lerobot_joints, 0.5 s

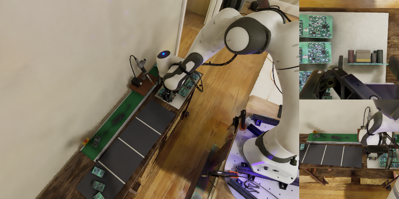R joints -30 53 14 -106 -25 144 4, 505 -148 24, -25 2 -97, 4 100 1, 76. Camera 311 430 993, 27 -43 -86, -85 -53 0
{"j1.pos": -30.0, "j2.pos": 53.4, "j3.pos": 13.9, "j4.pos": -106.4, "j5.pos": -25.0, "j6.pos": 143.5, "j7.pos": 3.9, "grip.pos": 86}

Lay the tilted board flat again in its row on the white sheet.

{"j1.pos": -30.1, "j2.pos": 53.4, "j3.pos": 14.0, "j4.pos": -106.3, "j5.pos": -25.6, "j6.pos": 143.4, "j7.pos": 4.6, "grip.pos": 86}
